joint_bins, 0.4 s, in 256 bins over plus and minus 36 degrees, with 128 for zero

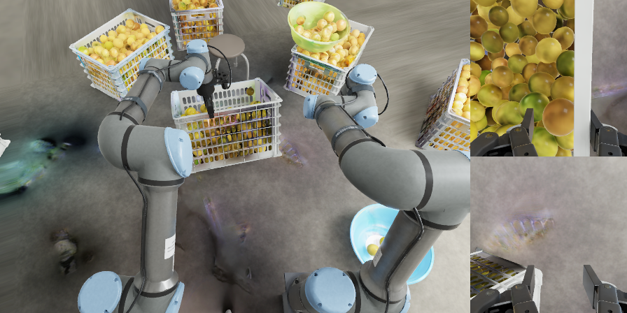R joints -92 -111 -97 -54 92 71, 629 -455 434, 14 2 -99, -95 -27 -14, 49. L joints -97 -137 -55 -84 83 70, 735 42 394, -14 -11 -98, -97 -20 16, 52. Camera -92 -36 1331, 54 -2 -84, -2 -100 1

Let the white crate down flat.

173 94 186 106 133 180 147 128 128 128 128 128 128 146
